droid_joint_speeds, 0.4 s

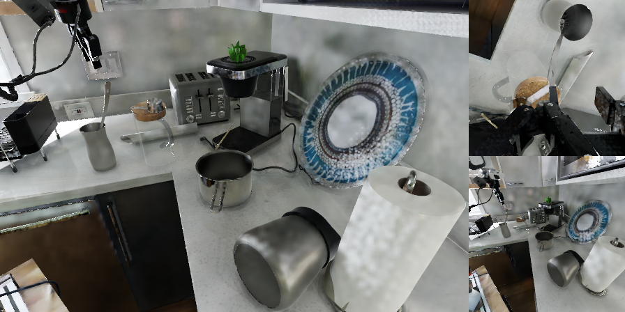R joints 5 -19 15 -106 15 105 22, 471 242 385, 19 26 -95, 7 96 28, 44. Camera 140 -559 536, 64 56 -52, 65 -76 -2

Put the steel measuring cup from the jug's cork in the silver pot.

[-0.09, 0.36, 0.12, 0.31, -0.30, -0.12, 0.71, 0.36]
